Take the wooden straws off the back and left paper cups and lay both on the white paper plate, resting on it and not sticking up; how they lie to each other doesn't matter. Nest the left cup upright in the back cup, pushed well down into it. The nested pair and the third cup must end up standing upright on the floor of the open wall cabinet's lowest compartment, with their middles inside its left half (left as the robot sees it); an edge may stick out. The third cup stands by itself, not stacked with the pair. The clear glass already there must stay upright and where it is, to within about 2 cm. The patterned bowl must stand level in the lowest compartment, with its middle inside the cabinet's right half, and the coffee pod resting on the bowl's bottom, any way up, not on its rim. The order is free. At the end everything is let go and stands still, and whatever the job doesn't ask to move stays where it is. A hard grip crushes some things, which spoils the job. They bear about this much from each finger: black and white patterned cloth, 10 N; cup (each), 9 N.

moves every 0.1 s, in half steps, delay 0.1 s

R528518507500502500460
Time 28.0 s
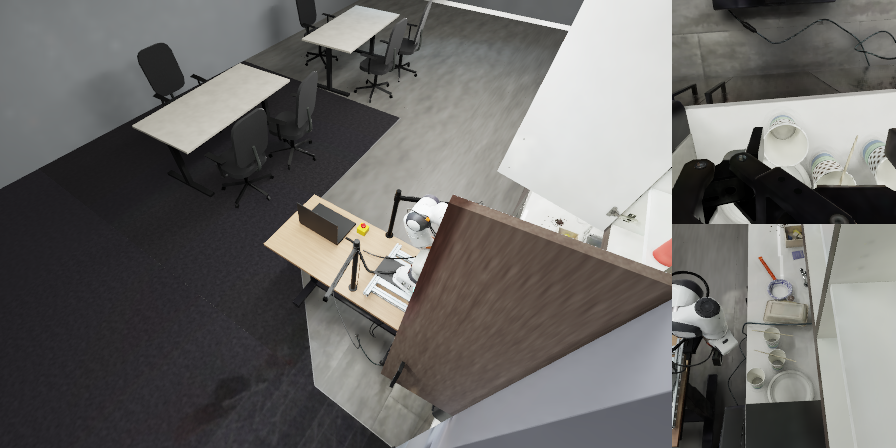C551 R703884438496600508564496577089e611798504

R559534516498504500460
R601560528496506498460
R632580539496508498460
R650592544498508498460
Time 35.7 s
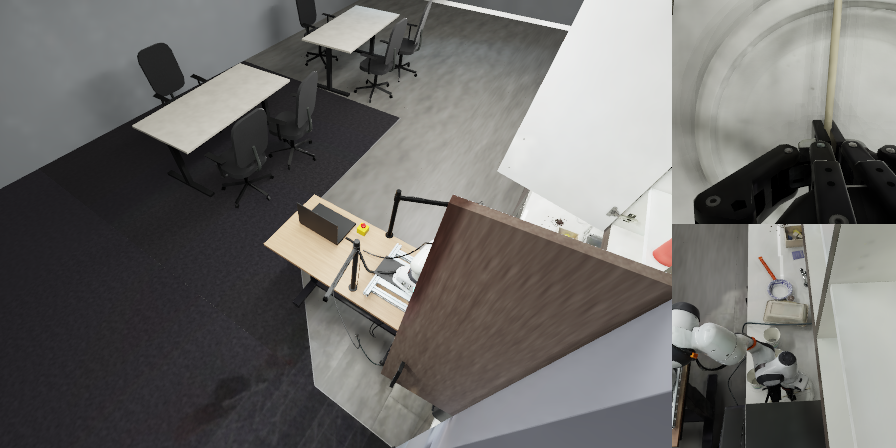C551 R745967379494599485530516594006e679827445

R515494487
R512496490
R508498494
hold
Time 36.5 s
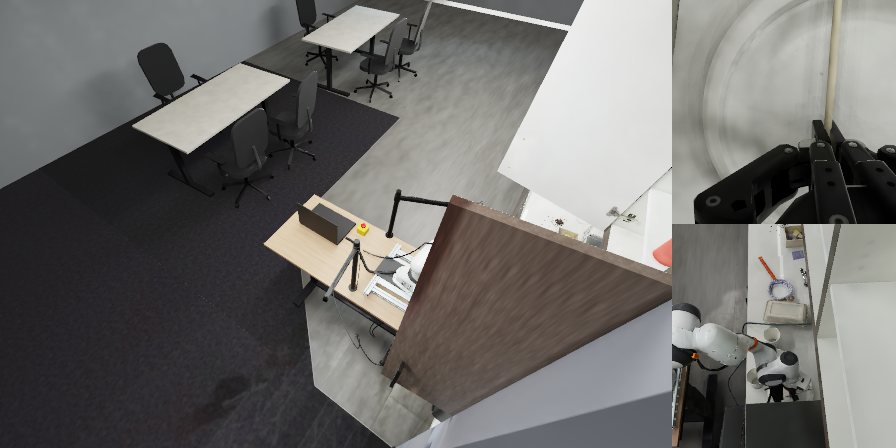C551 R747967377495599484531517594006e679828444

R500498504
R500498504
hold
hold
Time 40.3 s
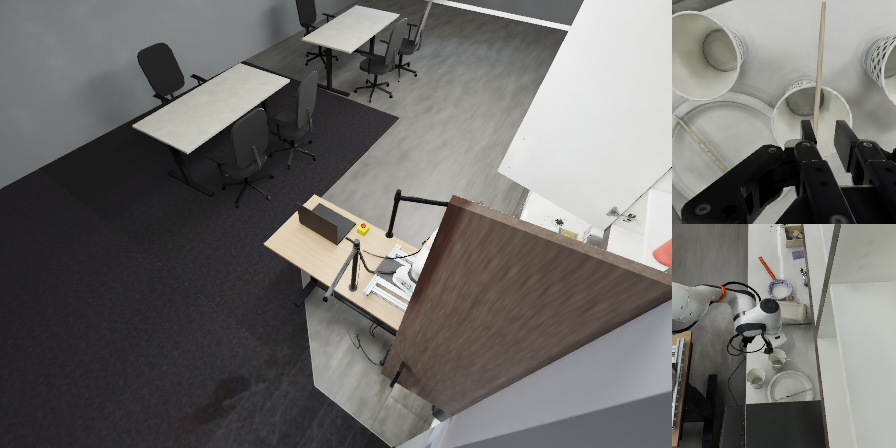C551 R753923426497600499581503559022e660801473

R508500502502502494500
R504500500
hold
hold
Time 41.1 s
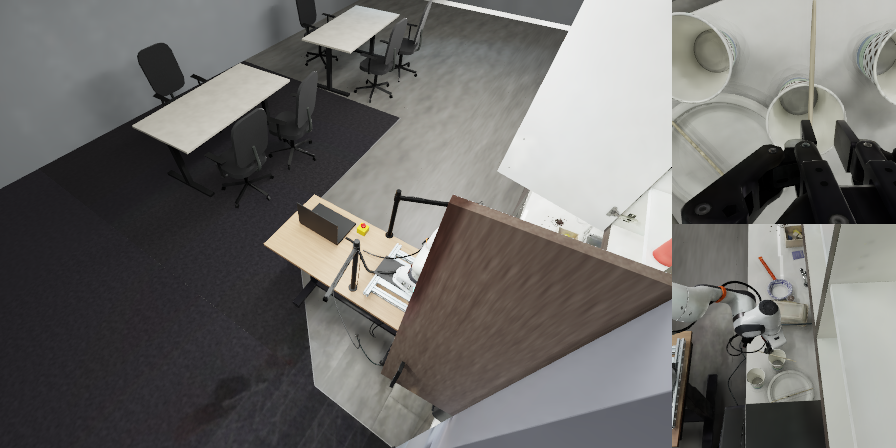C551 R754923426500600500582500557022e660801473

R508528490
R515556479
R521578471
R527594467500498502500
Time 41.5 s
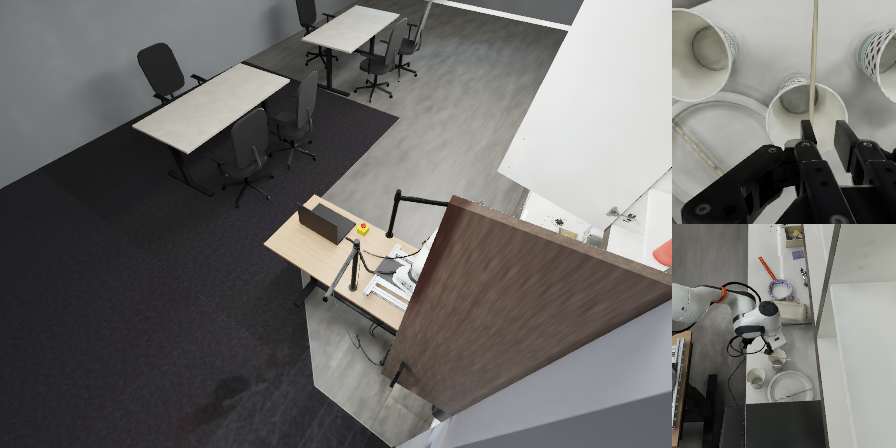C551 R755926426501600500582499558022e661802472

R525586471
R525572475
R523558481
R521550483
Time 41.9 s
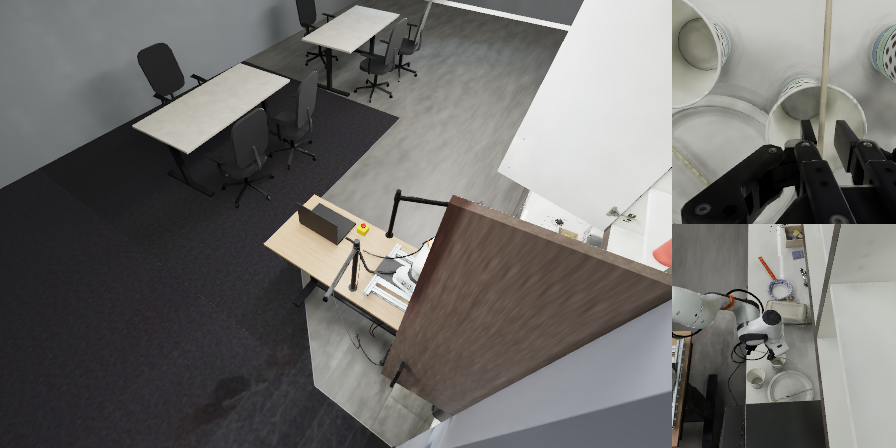C551 R756937423501600501582499558022e666805468

R519546485
R517548485
R515538485
R515528485
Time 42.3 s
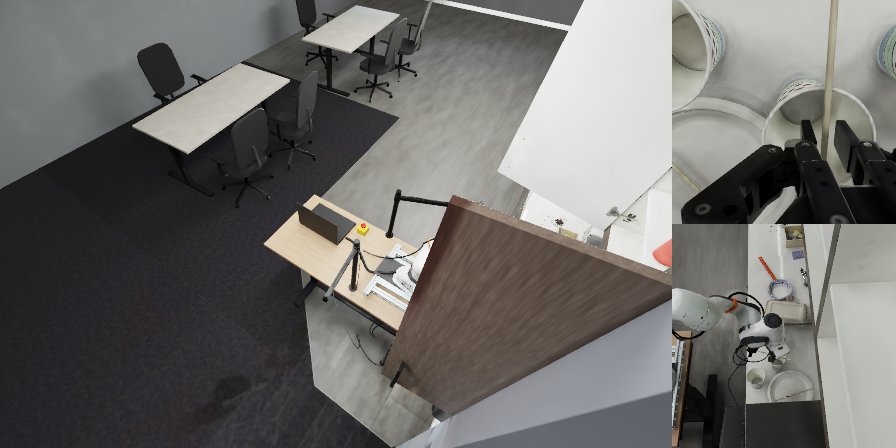C551 R756942423501600501581498558022e669808466

R515518485
R515512487
R513510487498498502478
R513510487498498502478
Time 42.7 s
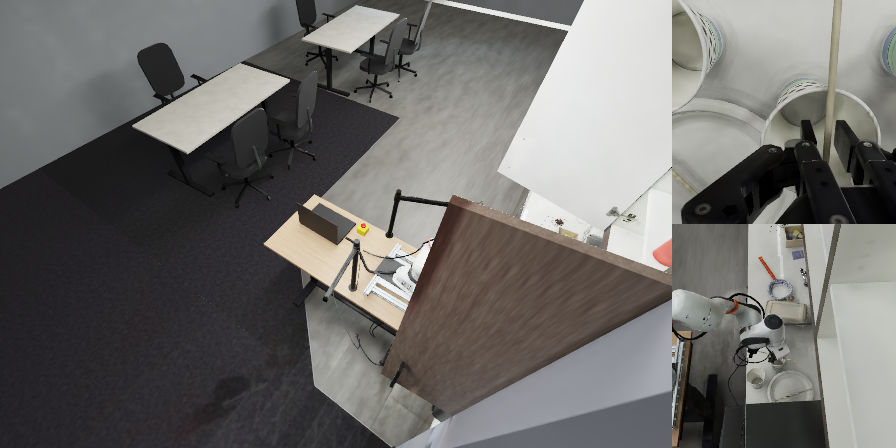C551 R757944423501600501581499558021e670808465

R512510490498500502482
R508510494498500502491
R502508498500502502495
R498508500500502502495
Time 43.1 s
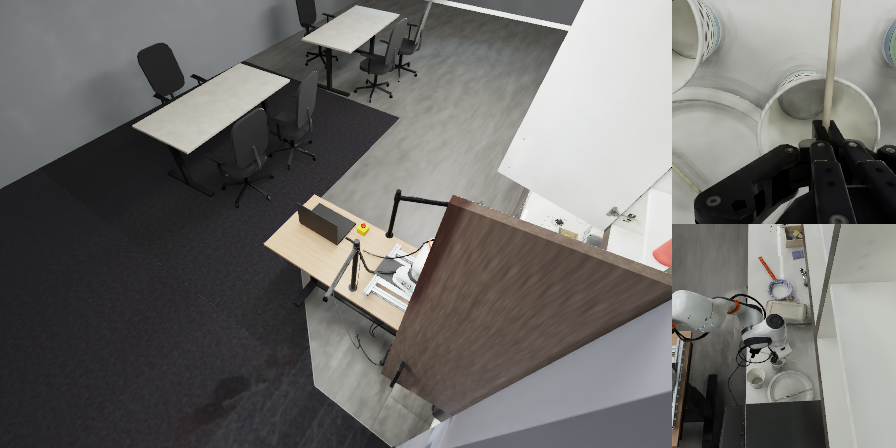C551 R758944421501600500580499560005e672809464

R496508502502502502495
R496508502
R496508502
R496508504
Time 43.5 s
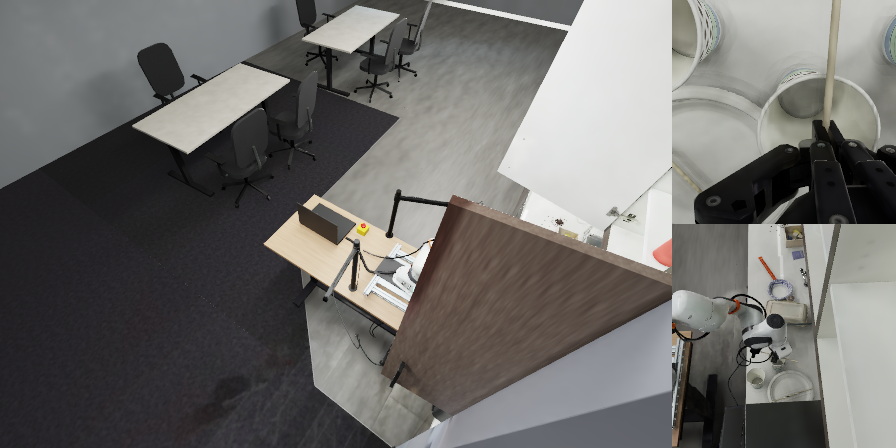C551 R759944421501600500581500559005e672810464

R496508504
R496472502
R496436502
R493416484498490504495
R493402466496480504495
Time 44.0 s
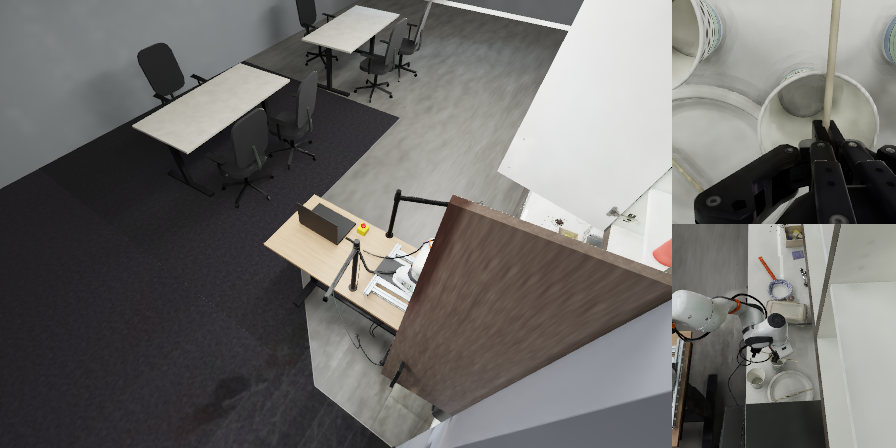C551 R759942421500600500581500559005e671809464

R485424433490458506495
R480454405488440508495
R477486389486430511495
R479510385487426513495
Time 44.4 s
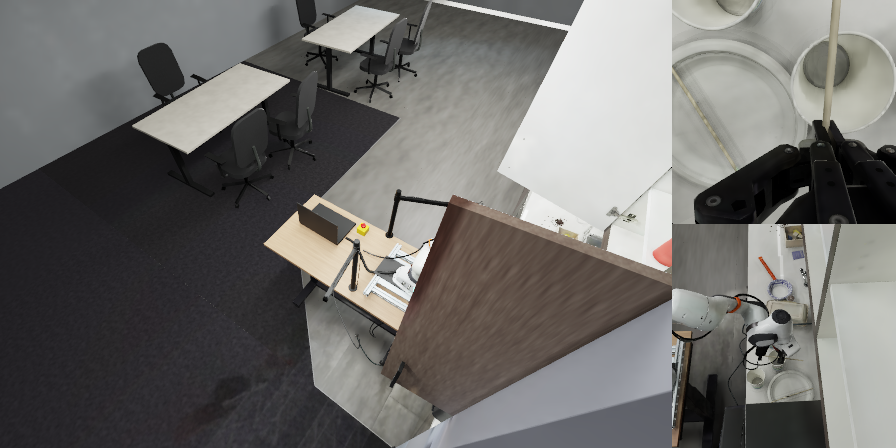C551 R758934410497600494567507574005e670809464

R486532395489430512495
R492546404488436510495
R495580418492456504495
R493608428496472500495
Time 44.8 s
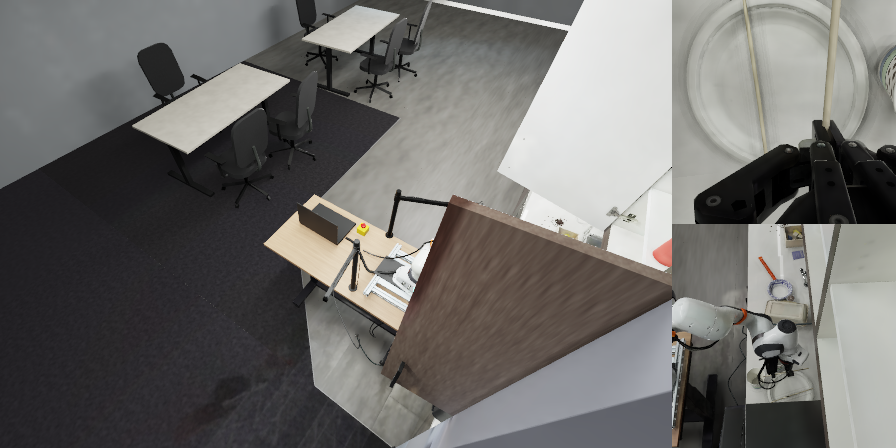C551 R754939394493599485540517590005e673813458

R490620444500484498495
R492620454500490498495
R499588468500492496495
R507558478500494496495
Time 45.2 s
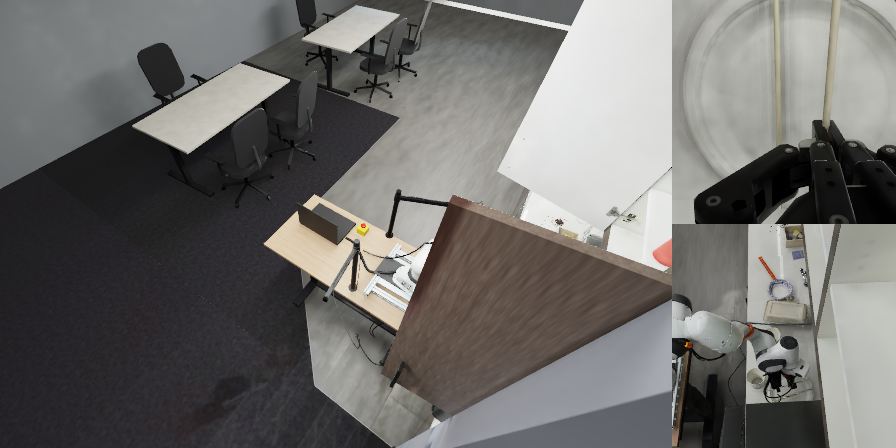C551 R751959387492598484533518593005e678822450

R511532486500494494495
R514518489500494494495
R512504492500496494495
R508496494
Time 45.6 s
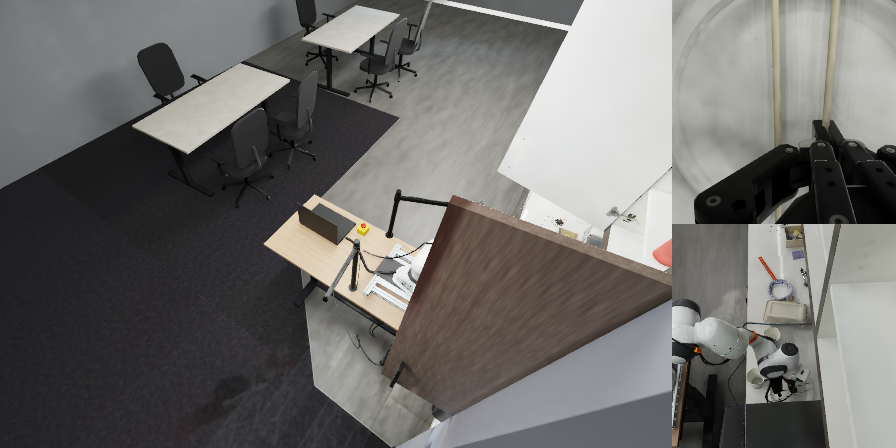C551 R751967385492598484533517593005e682828447

R506492494
R506492496
R506492496
R506492496
R504492496
R502494498
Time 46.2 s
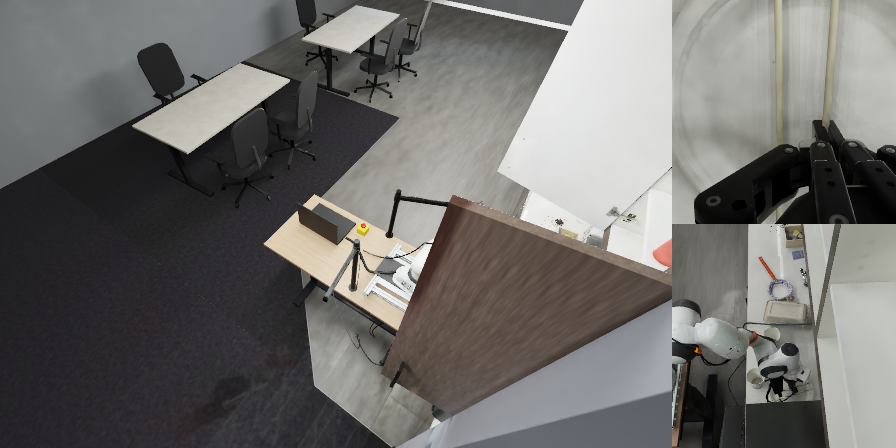C551 R752967384493598484532518593005e682828447

R500494500
R500496504
R500496506
R500496508
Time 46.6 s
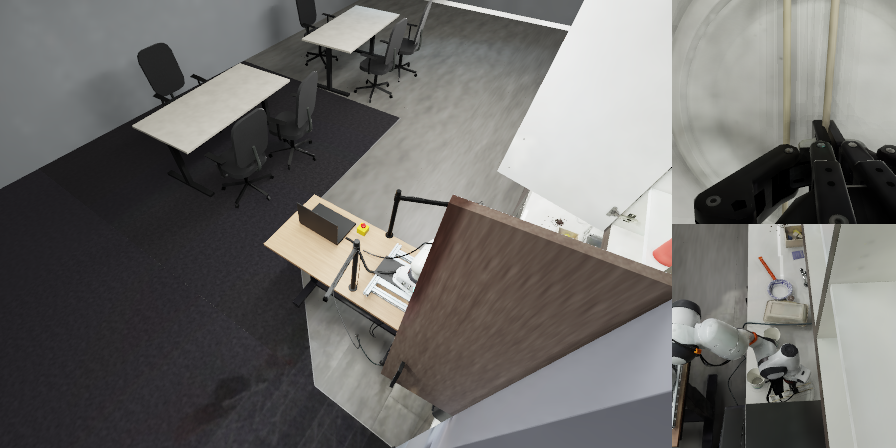C551 R752967383494598483531518593005e682828446

R500496508
R500496508500500500514
R500496506500500500508
R498496506500500500507
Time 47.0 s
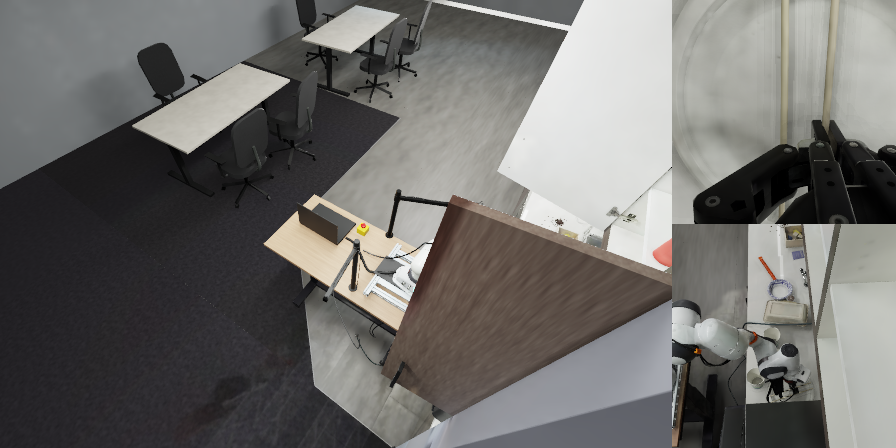C551 R752967384495599484532517593011e682828446

R498496504
R496496502
R496496502
R496496502
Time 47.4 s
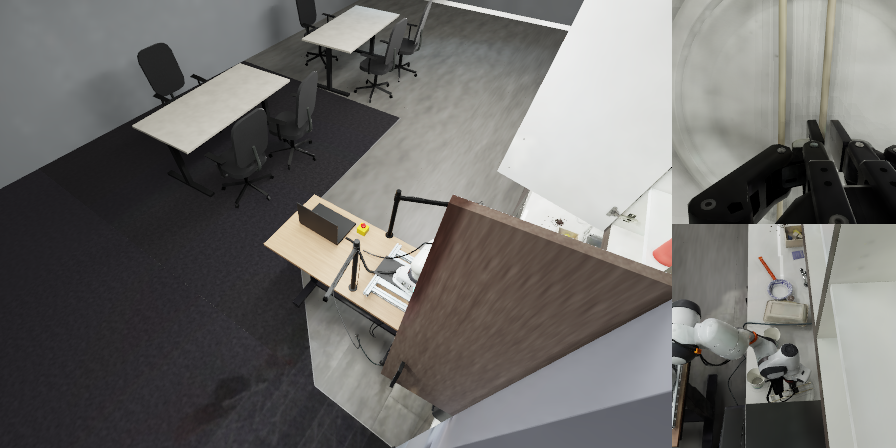C551 R752967384495599484531517593013e682828447

R496498502
hold
hold
hold
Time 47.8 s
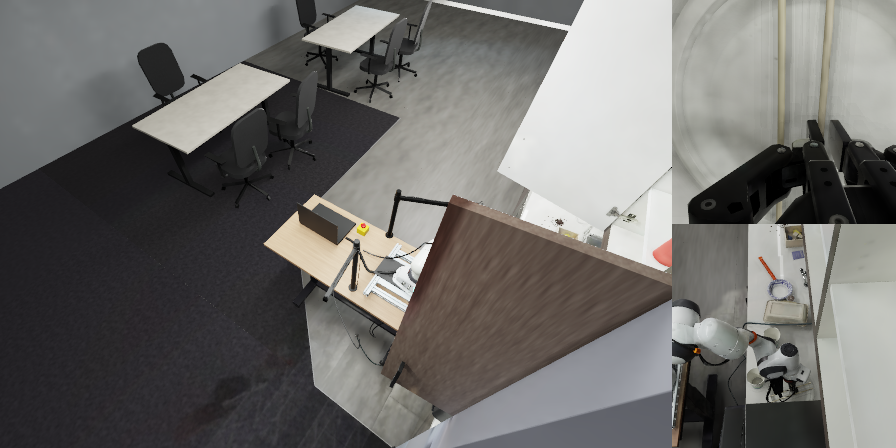C551 R752966384495599484531517593013e681827447

hold
R500480498
R500460498
R502426510
R503400522
R504364540
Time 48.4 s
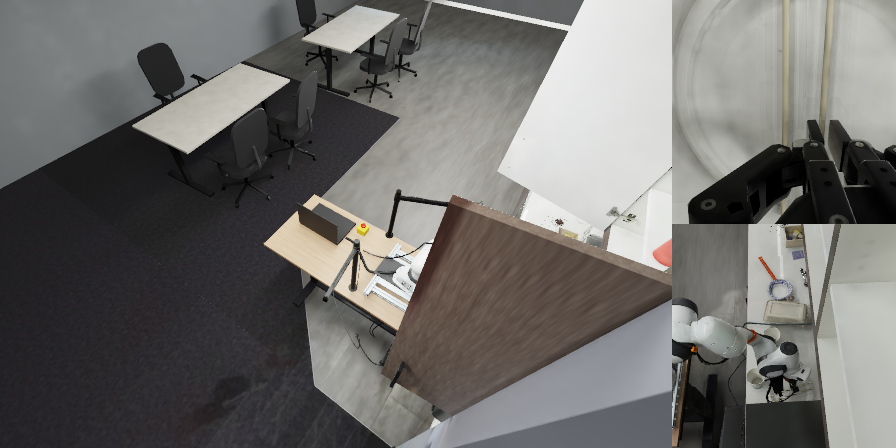C551 R753961384496598483532517593013e679824449

R504340552
R491344566
R477358575
R465400570494514498500
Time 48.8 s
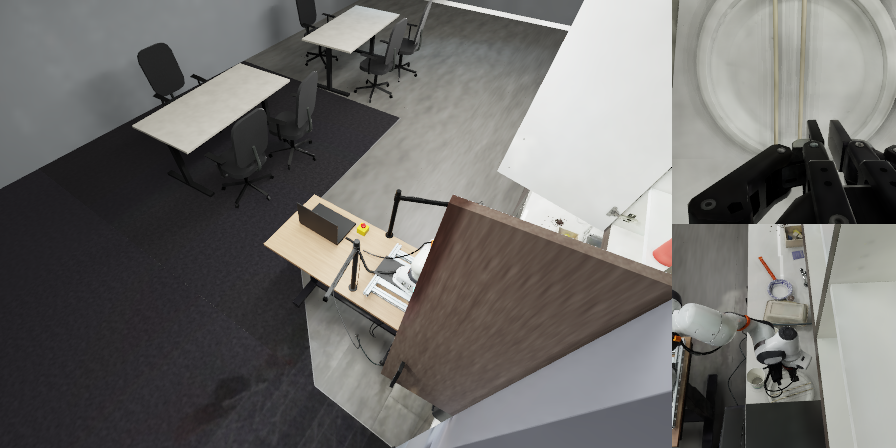C551 R756939390497598483532517593013e673814456

R460434560484530493500
R456462554475548485540
R458474546465558481540
R456480546461564478540
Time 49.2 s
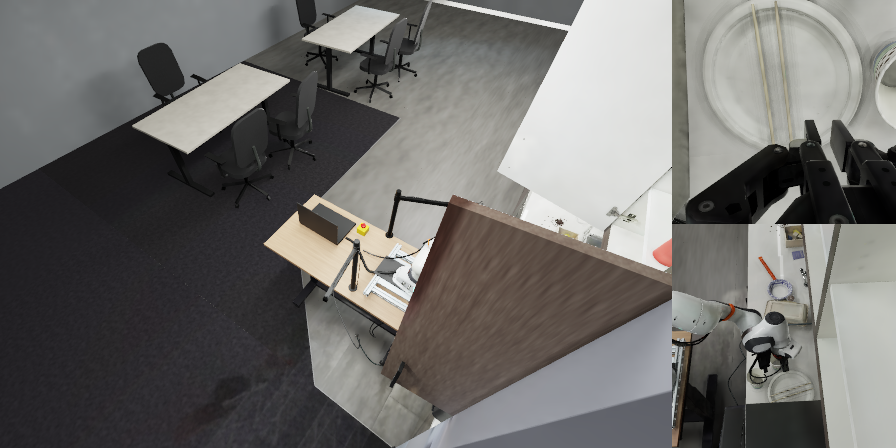C551 R752928400498597476547522586021e664805466

R456480548461566474540
R454480550461566472540
R452480548461566472540
R452480548459566470537
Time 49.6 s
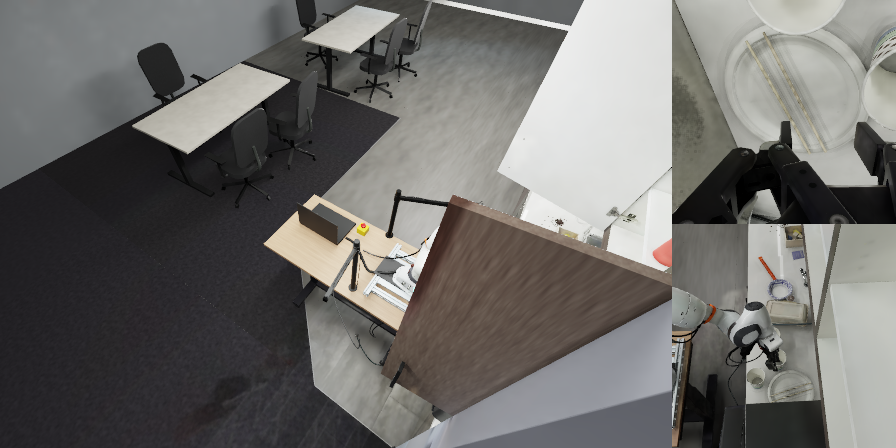C551 R746927408498591459574529560056e659801474

R450480546459566472528
R450478544457568472520
R452476542457568472511
R458478542455566472500
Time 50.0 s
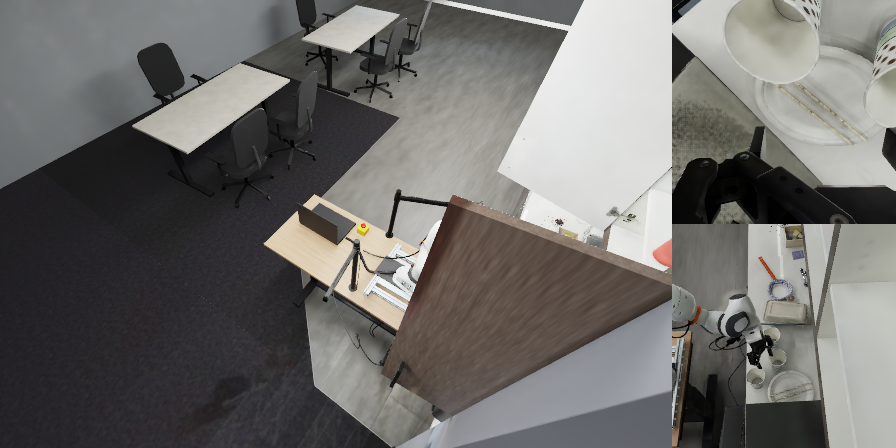C551 R738927417493583444593526526088e655798479

R462480540455566472500
R467486535453564472500
R475492529453564472500
R483508525455554476500
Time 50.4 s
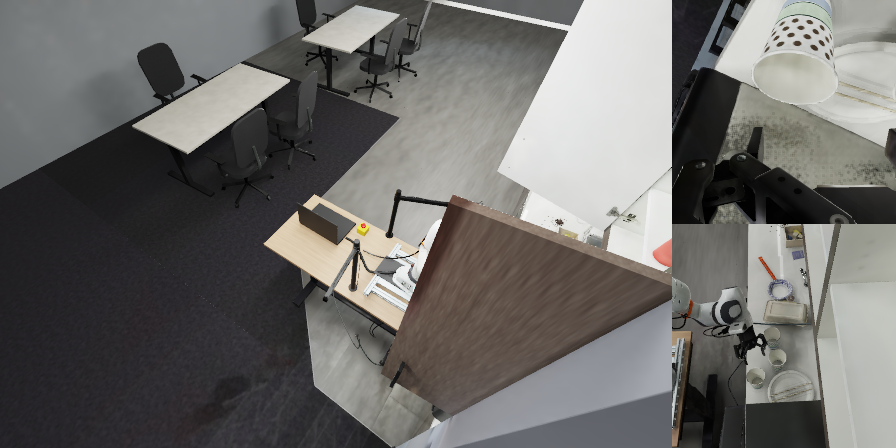C551 R730926426481572433598515488089e655798483

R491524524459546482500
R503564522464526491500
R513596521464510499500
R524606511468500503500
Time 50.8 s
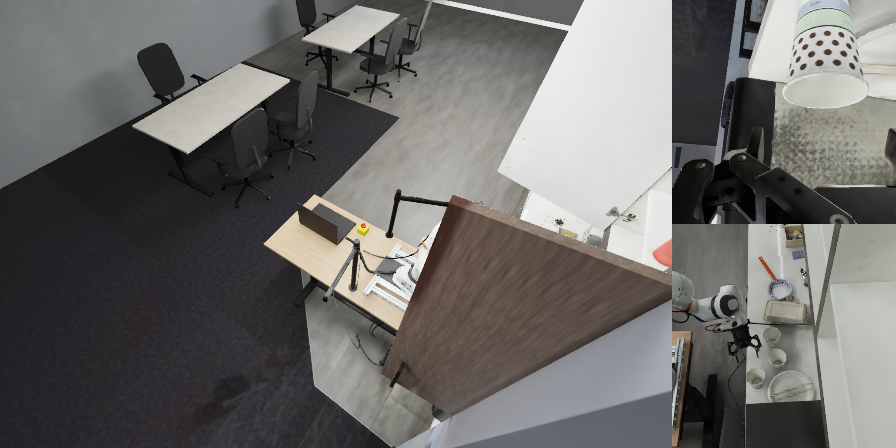C551 R724930431472561426594503466089e662801484

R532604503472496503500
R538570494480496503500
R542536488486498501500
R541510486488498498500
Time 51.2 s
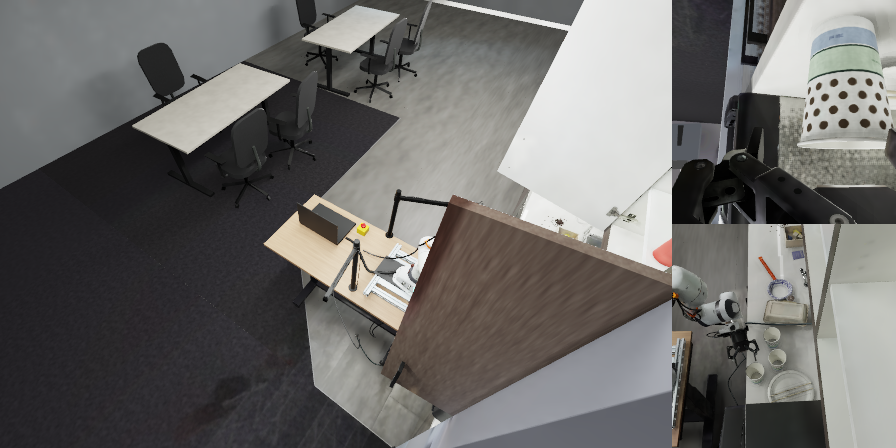C551 R722945434470553421594503467089e676808484

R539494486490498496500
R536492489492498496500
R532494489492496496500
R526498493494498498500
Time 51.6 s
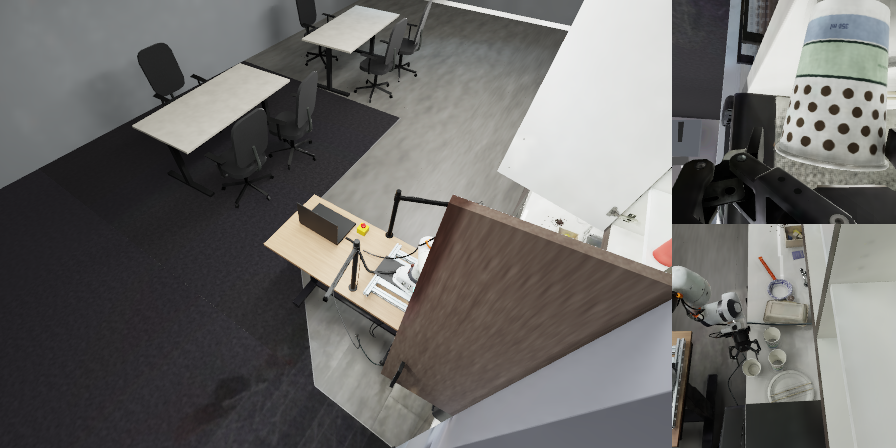C551 R725945433471552420594502467089e679810483

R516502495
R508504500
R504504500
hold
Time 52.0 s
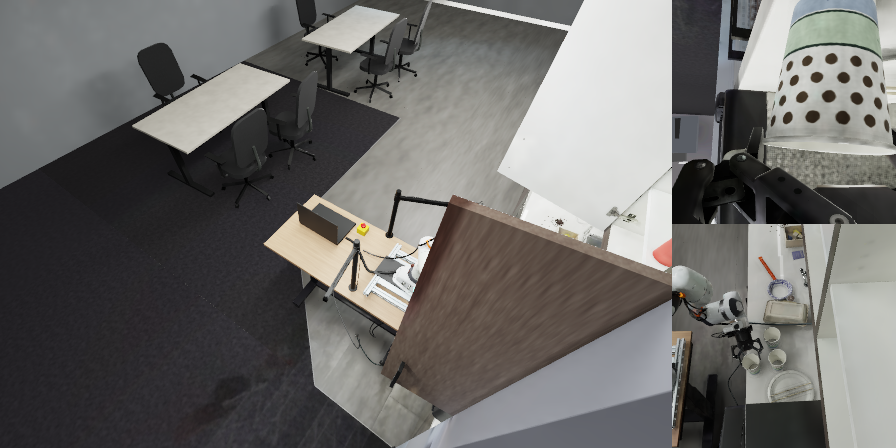C551 R727945432472550418595500467089e681811483

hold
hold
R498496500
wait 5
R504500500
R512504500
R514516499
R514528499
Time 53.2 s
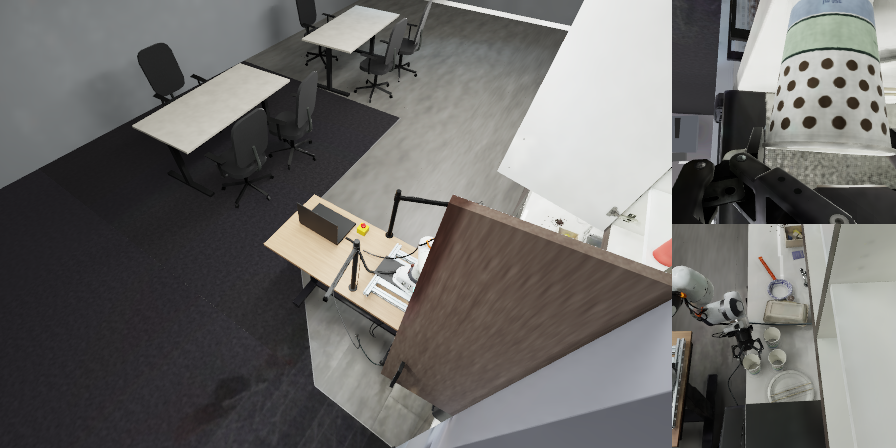C551 R728945432472550418594500467089e681812483

R510544498
R508558498
R506566498
R506570498e548542508
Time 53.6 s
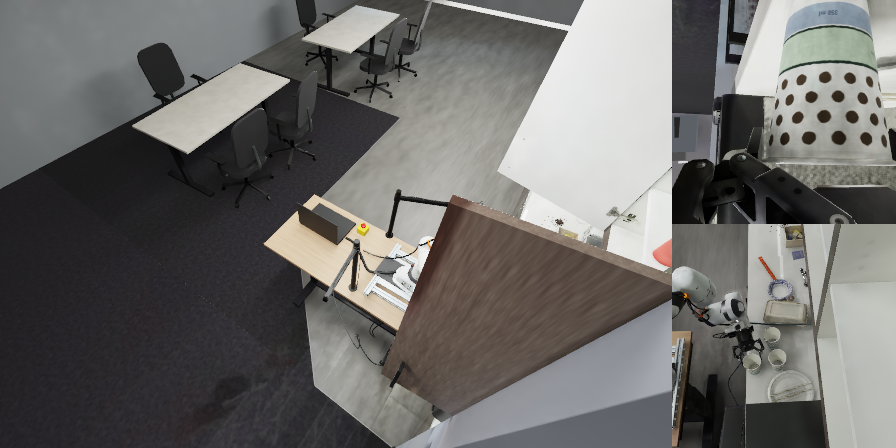C551 R729948432472549418595500467089e684814483

R508556498e536534511
R510540496
R510524498
R510518498
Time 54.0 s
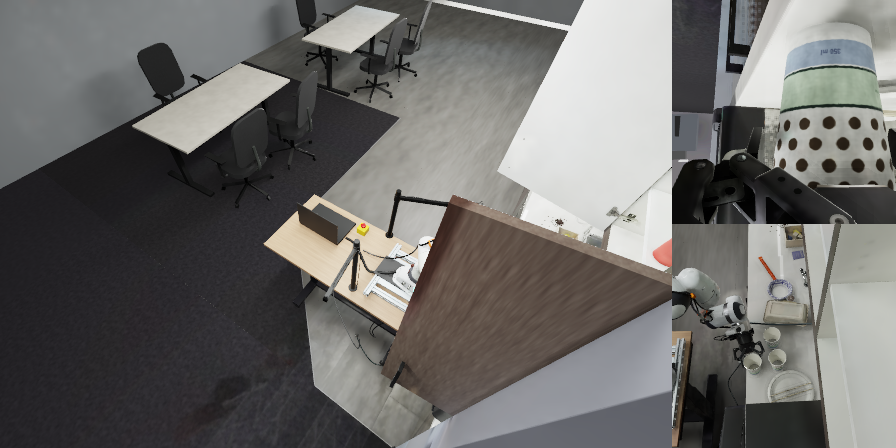C551 R729954432471549418595501467089e688817484

R508516496
R504514496
R500512498
R500508500
